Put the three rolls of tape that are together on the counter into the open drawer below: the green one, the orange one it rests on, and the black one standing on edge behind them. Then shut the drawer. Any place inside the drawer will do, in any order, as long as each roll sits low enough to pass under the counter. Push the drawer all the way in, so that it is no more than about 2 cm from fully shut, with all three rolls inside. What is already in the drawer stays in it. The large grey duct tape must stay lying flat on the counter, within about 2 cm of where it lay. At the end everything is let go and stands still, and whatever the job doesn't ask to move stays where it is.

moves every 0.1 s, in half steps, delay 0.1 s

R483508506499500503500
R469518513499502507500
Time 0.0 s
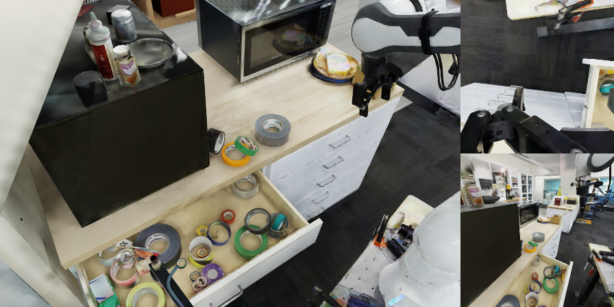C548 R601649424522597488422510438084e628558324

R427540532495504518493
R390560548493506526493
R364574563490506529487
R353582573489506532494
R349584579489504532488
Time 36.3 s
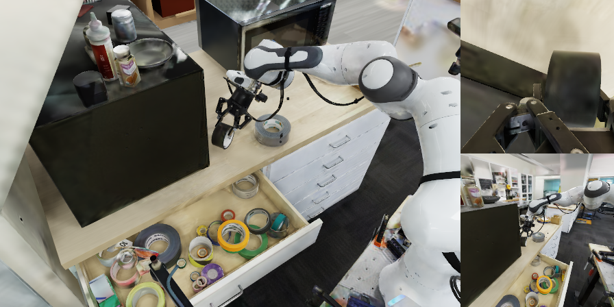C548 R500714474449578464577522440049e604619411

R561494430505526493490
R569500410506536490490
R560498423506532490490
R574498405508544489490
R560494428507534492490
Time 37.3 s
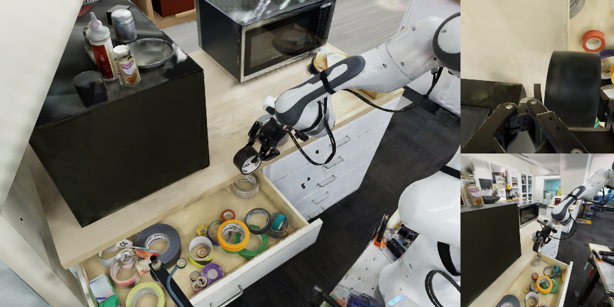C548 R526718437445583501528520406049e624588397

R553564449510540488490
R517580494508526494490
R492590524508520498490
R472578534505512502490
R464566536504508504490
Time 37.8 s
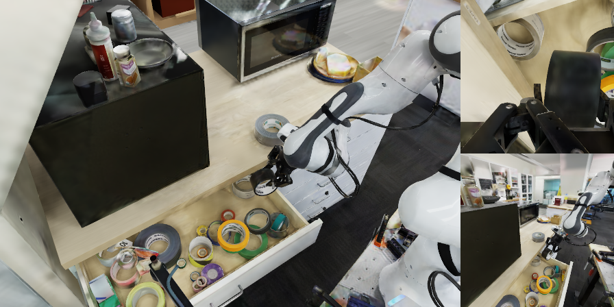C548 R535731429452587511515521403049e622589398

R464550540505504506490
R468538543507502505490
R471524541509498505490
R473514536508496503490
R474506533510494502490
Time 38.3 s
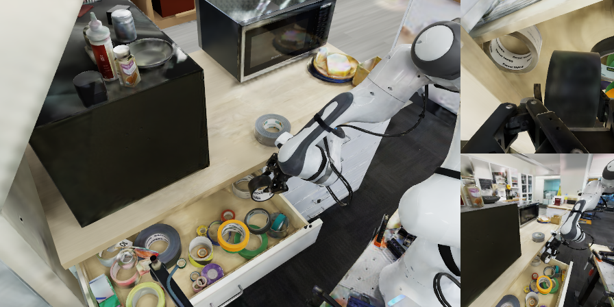C548 R533738430451586511510519402049e620597404

R476504532510494502490
R477502529510494502490
R477504529510494502490
R479504526508496503490
R484506517505496502490
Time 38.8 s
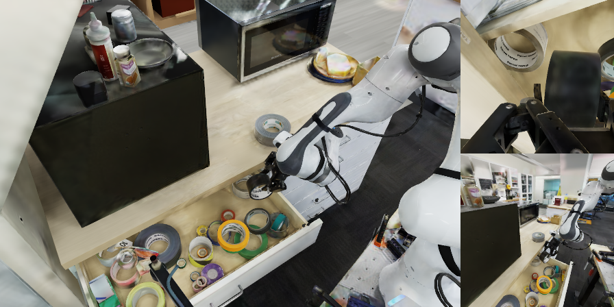C548 R531737433450586513512522403049e619598404

R491506509
R499504503
hold
R504496498
R504494498
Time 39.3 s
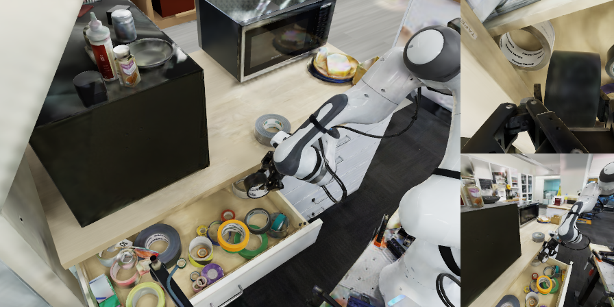C548 R530739434450585514513523404049e618600405

R504494498
R504494498
R504494498
R504494498
R504494498
R501494497
R501494497
R500496496
R500496496
R502496495
R502498495
R503498496
R503498496
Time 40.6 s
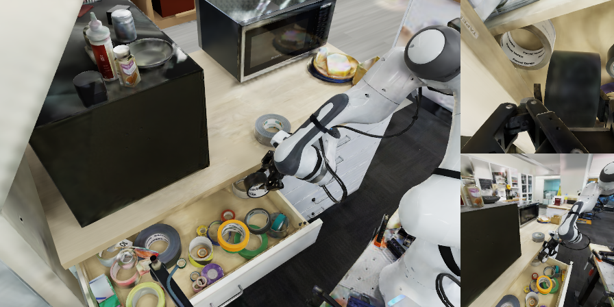C548 R530738434449585514513523404049e619600405

hold
hold
hold
hold
hold
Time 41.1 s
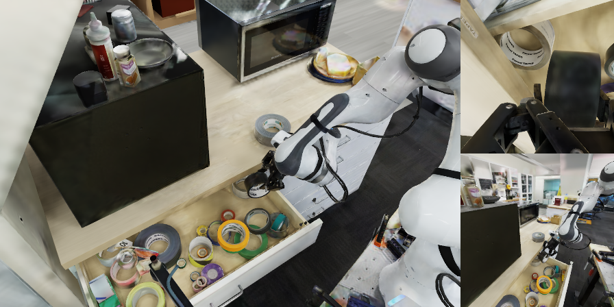C548 R530738434450585513513523404049e618600405

hold
R496516506499502498490
R495532512501502497490
R493554512
R491576513
R487590513
R484602512
R484602512
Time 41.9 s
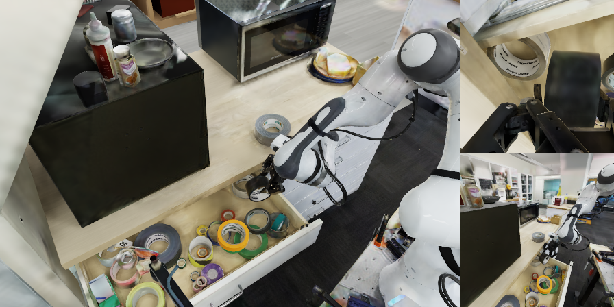C548 R531745434451587512514522403049e617604407

R486598512
R487586511
R487572511
R490554512
R492540511506500499490
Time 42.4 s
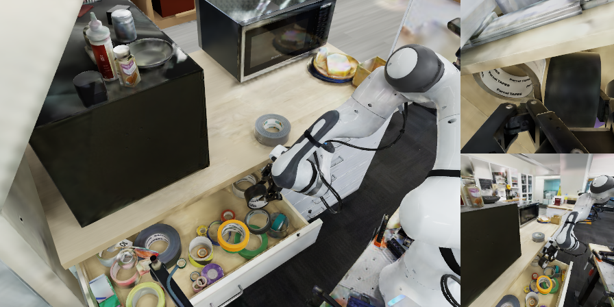C548 R530756434450586512512521403049e616614411

R494532510505500497521
R495528509505498497521
R495528507505498497521
R496528506505500497514
R496526504
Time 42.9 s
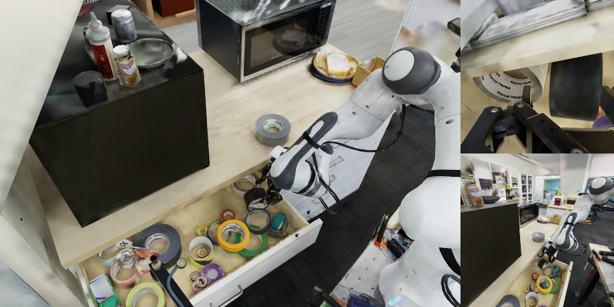C548 R530758435451586513512522403070e615617412

R496522502
R498514501
R501506502
hold
R503494501
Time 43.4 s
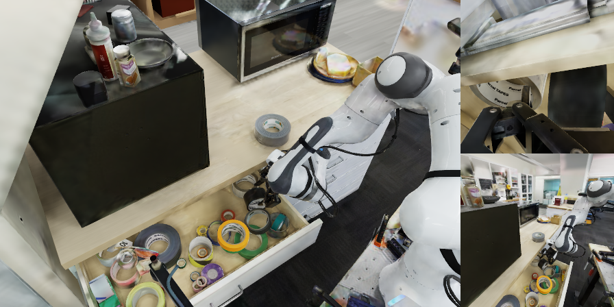C548 R529761435451586514512523403070e613620413

R503494501
R504494498
R504494498
R504494498
R504494498
R501494497
R500494496
R500494496
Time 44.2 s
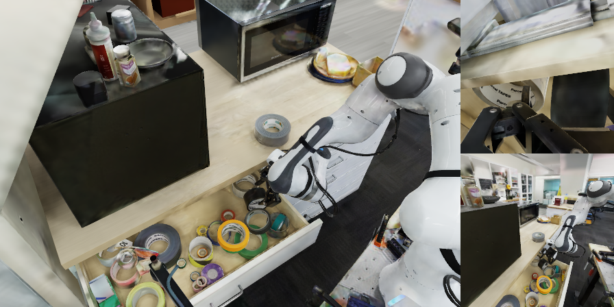C548 R529761436451586515512523404070e613620413

R500494496
R500494496
R502496495
R502496495
R503498496
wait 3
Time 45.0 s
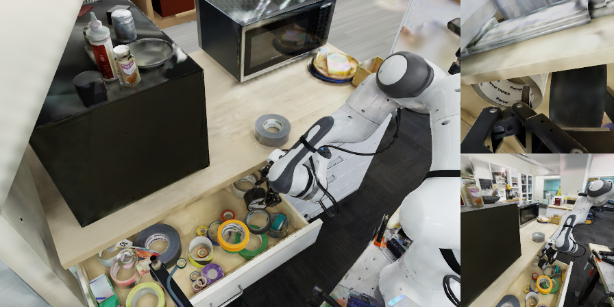C548 R530760435451586515512523404070e614619413

hold
R513486487
R527470473
R546430462
R558394455
R545386424495518494490
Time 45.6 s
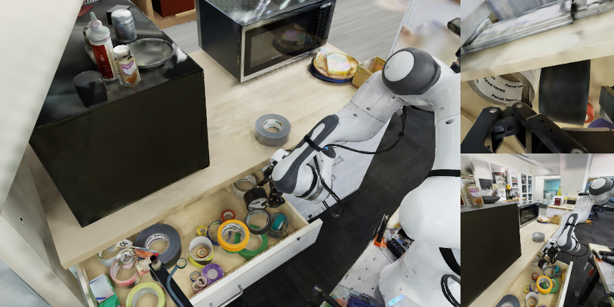C548 R534754431451586513513522403070e615613410

R527394393488538486490
R497420359482554478481
R468440342480560474490
R447450339480562474480
R440454347483564475489
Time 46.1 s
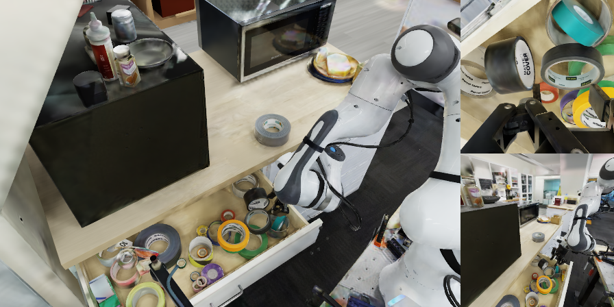C548 R535741404466593512486507401050e603594398

R439454354484566477480e313404320
R436454358485566478490e336408287
R431454360483568479481
R416452358482570482490e393478357
R401454341479574484480e414520425
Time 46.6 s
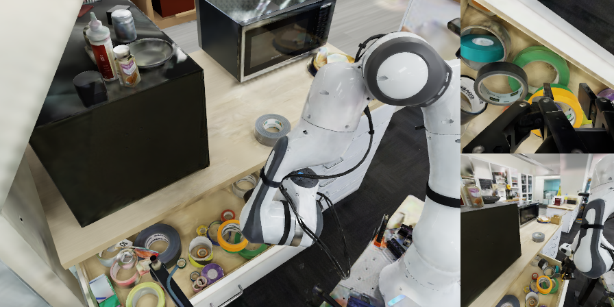C548 R531735377488598512452505412020e574582373

R396462313471580483489e418556469
R400490302465582479481e403578476
R405514299463582474491e389592466
R423564340471560477492e382608465
R439610394481536480500e383620466
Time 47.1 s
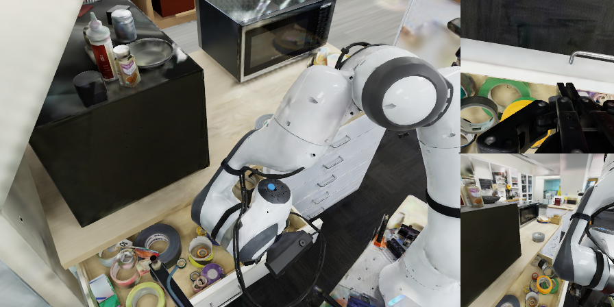C548 R519728349497600500421497439001e563584361

R463642452490518485500
R481654485496510488500
R488630499497508490500
R486600507499506494500
R481562507
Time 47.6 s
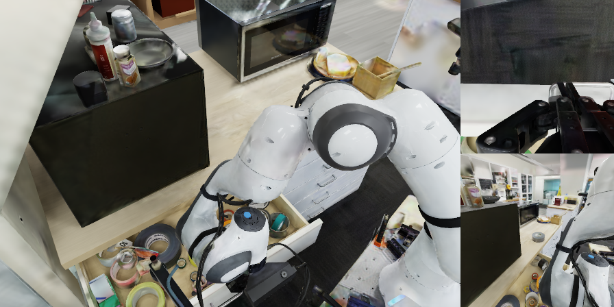C548 R516750343503600494416499446001e550599358

R478536504
R479520504
R481516503
R486516503
R487516502
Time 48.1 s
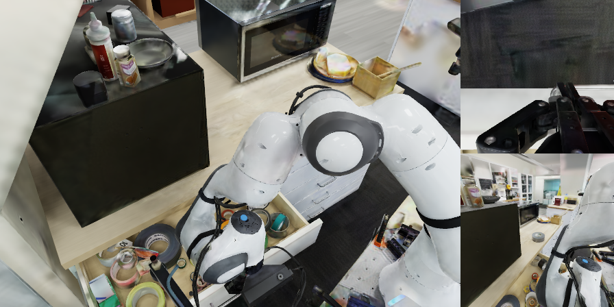C548 R515752343503600494416499446001e548603359

R491516500
R496516500
R500512500
R504508503
R504502504
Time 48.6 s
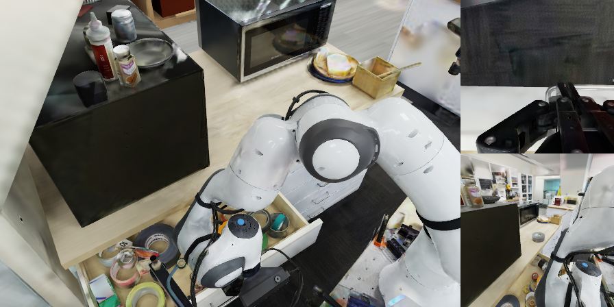C548 R514754343503600495417500445001e547605357

R502496504
R501494502
R500494500
R500494500
R499494498
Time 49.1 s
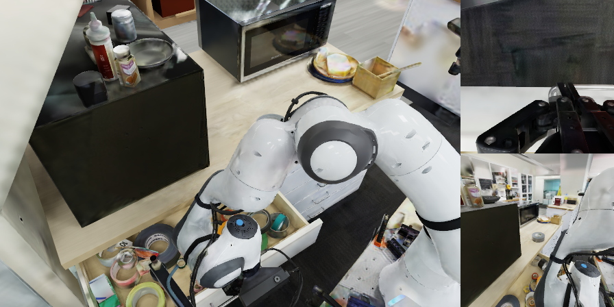C548 R514754344504600496416501446001e546605357

R499494498
R499494498
R499494498
R499494498
R499494498
R500496500
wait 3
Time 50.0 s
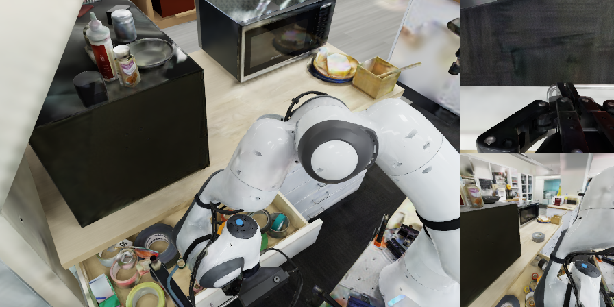C548 R513754344503600496416500446001e547605357

R504500500
R504500498
R504500498
R504500498
R504500498
hold
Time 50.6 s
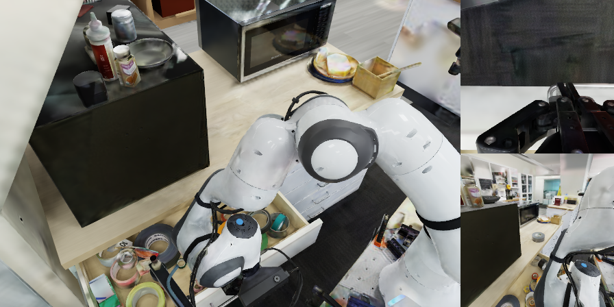C548 R514754344504600496416501446001e547605358

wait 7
R496500506
R491500513
R486500521
R480502528
R476502532
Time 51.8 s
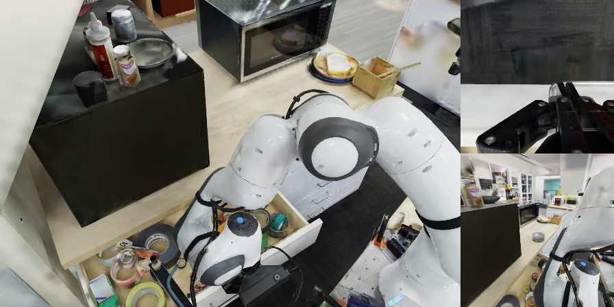C548 R513753345503600496416500446001e547605359

R473502536e496520515
R471506537502498499500e493522508
R472510538504498500500
R462514554513500503500
R447514578520500508500
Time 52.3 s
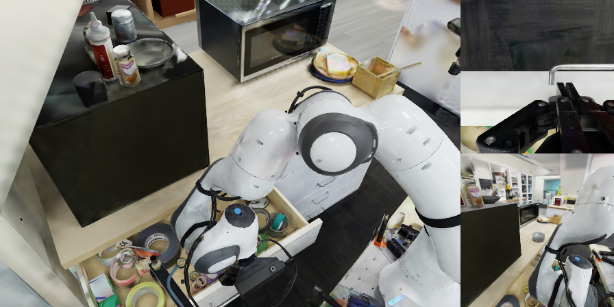C548 R510752350501600496416499446001e547605359

R426516608530500516500
R409514632537500522500
R398510649542500526500
R389502655545500527500
R389498655546500529500
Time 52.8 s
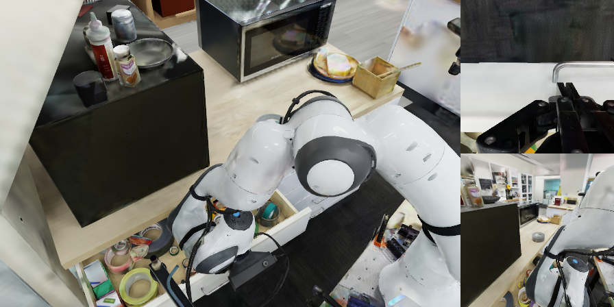C548 R501755366491599513416500446001e544606349

R391496650545500527500
R396498645546498526500
R398502640546498524500
R401506629538498517500
R405506623532498511500
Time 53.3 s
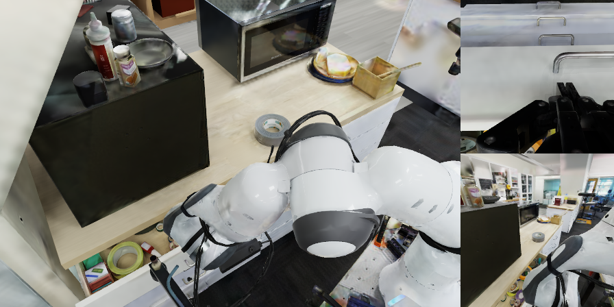C548 R487754389476591534415498447001e540611332

R412506611521498507500e478578536
R422504608516498505500
R433500594512500505500
R442498578511500504500
R453498563510498502500
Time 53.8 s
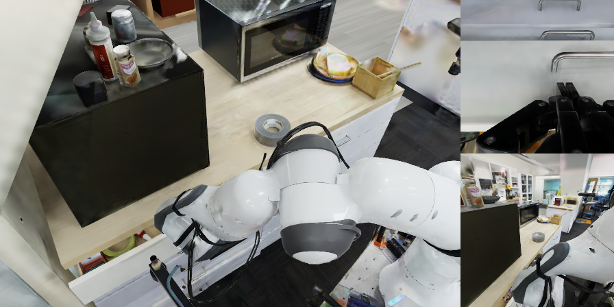C548 R477755402473588538415497447001e538618336

R459500552511496499500
R463502543513496498500
R465502542512496496500
R463502543512496496500e498542541
R462502545511494499500
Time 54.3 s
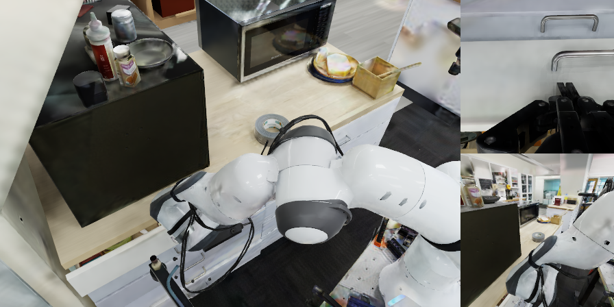C548 R475755406474588539415498448001e538620345

R460502549509494500500
R457502553510494502500e499546543
R460502549509496500500
R460502546509498500500
R466502539508500503500
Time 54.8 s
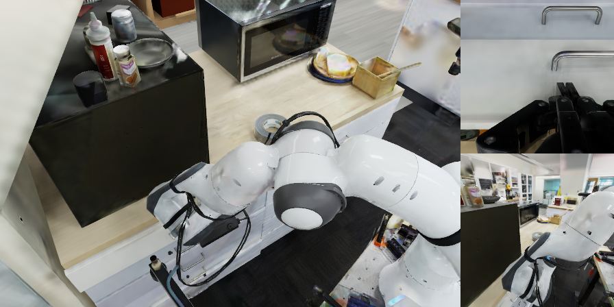C548 R472755410474588539415498447001e539622351

R472504534509498500500e495540507
R477504529511496499500
R478504524511496499500
R479504526511496499500
R479504526511496499500
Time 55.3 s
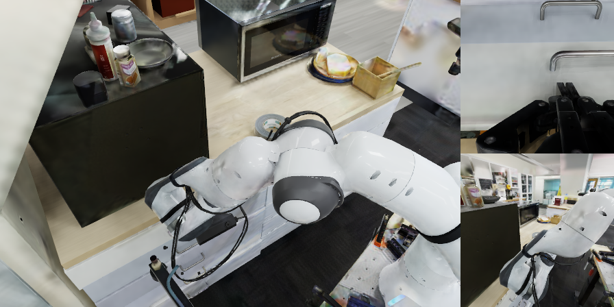C548 R471755411474588539415498447001e539623353

R479504526509496500500
R479504526509496500500
R486496516509496500500
R493488504509496500500
R511462477506496499500
R530436447505498497500
R542400428501500497540
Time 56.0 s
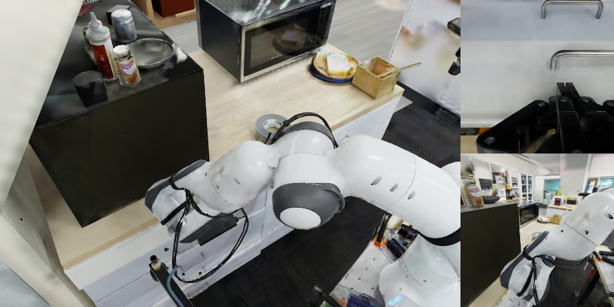C548 R472751408474588541416500446001e540617348

R550374417498500496540
R549370427496500497540
R548374445495500498540
R539406463496500497540
R532436475496498496540
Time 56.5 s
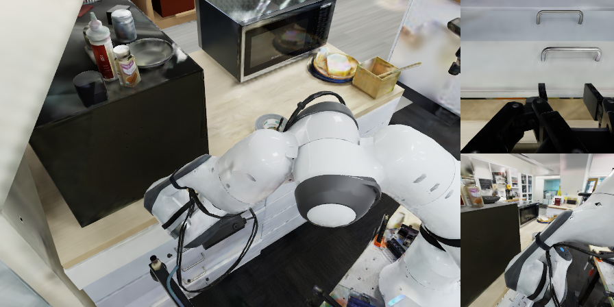C548 R478732397474588539415499447052e544602341

R524468486497498495532
R515490495499498494519
R511502499502498495507
R506504499
R504504498
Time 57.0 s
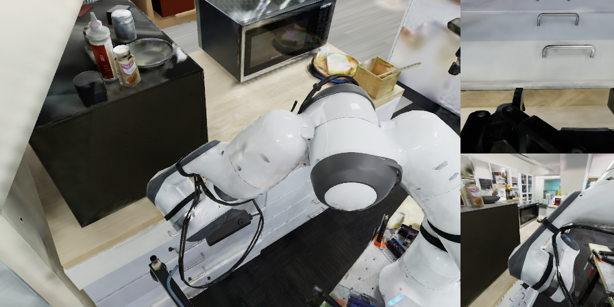C548 R481727395475589538415498447084e548595342

hold
hold
R496500502
R493498504
R492498506
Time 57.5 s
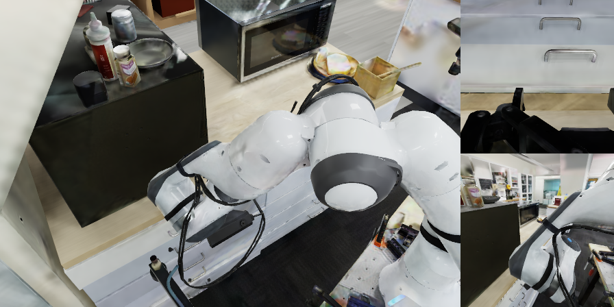C548 R481728394476589538416500446084e548595342

R493500508
R496504506
R498506505
R499508503
R500506500
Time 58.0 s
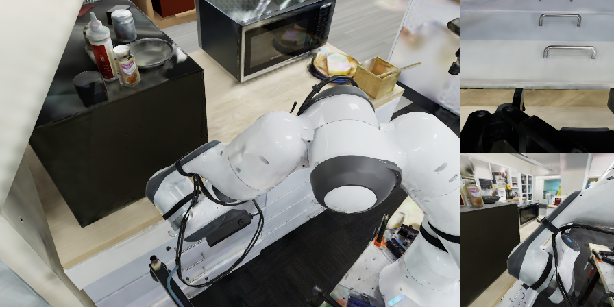C548 R481727395476589539416500446084e548595342

hold
hold
hold
hold
hold
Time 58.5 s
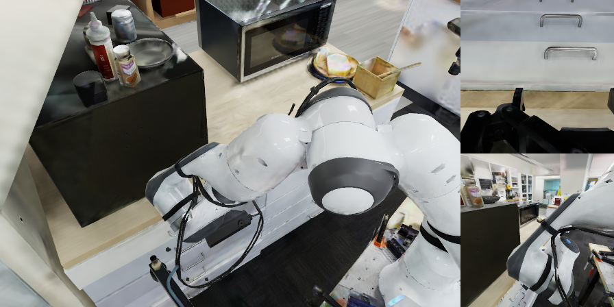C548 R480728395476589539416501446084e548596342

hold
hold
hold
hold
hold
